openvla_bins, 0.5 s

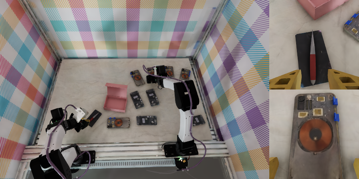R 160 -93 1157, -14 -18 97, 98 -15 11, 93. L -306 188 927, 47 -6 88, 73 58 -35, 32. Camera 965, 2 -52 -86

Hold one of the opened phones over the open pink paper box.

128 133 138 128 128 128 255 128 128 128 128 128 128 86
